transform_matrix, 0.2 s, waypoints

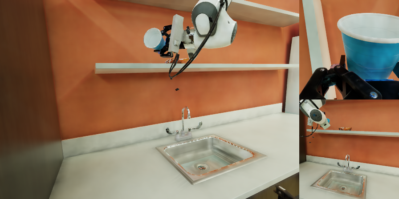R 630 140 602, 89 45 10, -3 -17 99, 71. Camera -53 453 421, 92 -36 -13, -37 -93 -5
matrix: -0.460 -0.025 0.887 0.630 0.877 -0.167 0.450 0.140 0.137 0.986 0.099 0.602; gripper: 0.071

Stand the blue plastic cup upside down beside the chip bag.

matrix: -0.426 -0.090 0.900 0.671 0.904 -0.075 0.420 0.129 0.030 0.993 0.113 0.612
